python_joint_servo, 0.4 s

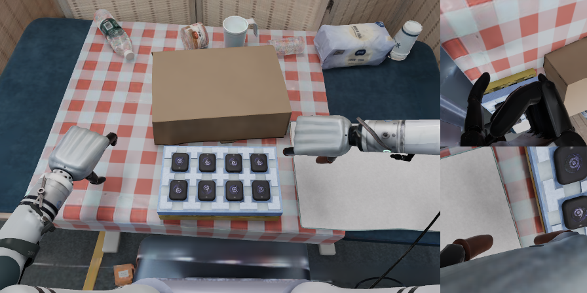R joints 58 -58 -11 -94 -119 49 -16, 337 -192 125, 1 0 -100, 28 96 0, 47, tips -5 88 130, -13 126 157, -17 76 90, -33 82 79, -47 83 64. L joints -23 -78 6 -112 68 81 54, 327 260 107, 16 -45 -88, 94 -20 27, 74, tips 30 82 134, 44 144 144, 33 86 79, 49 84 69, 60 88 52. Camera 13 15 723, 50 -2 -87, 0 -100 2
right.servo_j([1.010, -1.013, -0.189, -1.632, -2.082, 0.863, -0.275])
right.gripper.move(0.047)
right.move_thumb(-0.005, 0.088, 0.130)
right.move_index(-0.013, 0.126, 0.157)
right.move_middle(-0.017, 0.076, 0.090)
right.move_ring(-0.033, 0.082, 0.079)
right.move_little(-0.047, 0.083, 0.064)
left.servo_j([-0.403, -1.370, 0.110, -1.951, 1.188, 1.422, 0.934])
left.gripper.move(0.074)
left.move_thumb(0.030, 0.082, 0.134)
left.move_index(0.044, 0.144, 0.144)
left.move_middle(0.033, 0.086, 0.079)
left.move_ring(0.049, 0.084, 0.069)
left.move_little(0.060, 0.088, 0.052)

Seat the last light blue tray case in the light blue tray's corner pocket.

right.servo_j([0.971, -0.993, -0.195, -1.641, -2.071, 0.878, -0.290])
right.gripper.move(0.053)
left.move_index(0.044, 0.145, 0.144)
